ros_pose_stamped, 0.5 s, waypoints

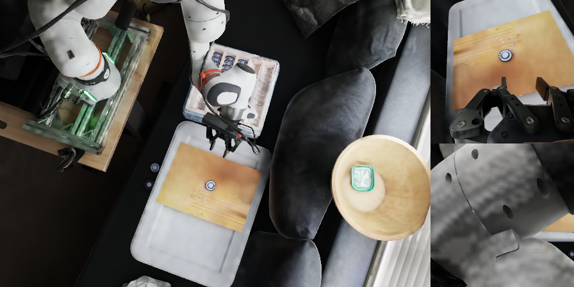R 476 -76 -78, -2 -67 -74, -97 19 -15, 53. Camera 553 -318 1200, -7 20 -98, 94 34 0
pose: {position: {x: 0.4763, y: -0.0762, z: -0.0779}, orientation: {x: 0.570, y: -0.738, z: 0.279, w: 0.230}}
gripper: {position: 0.0530}

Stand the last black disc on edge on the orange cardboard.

pose: {position: {x: 0.4892, y: -0.1644, z: -0.1226}, orientation: {x: 0.654, y: -0.627, z: 0.285, w: 0.311}}
gripper: {position: 0.0528}
